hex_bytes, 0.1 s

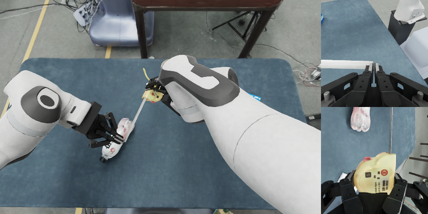R -28 675 350, -65 71 26, -66 -70 27, 61. L -148 649 163, 66 70 -27, -38 0 -92, 3. Camera 868, -1 92 40, 100 1 0

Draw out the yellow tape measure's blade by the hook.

800800800800800800C2E7F78B8804800800800FE9
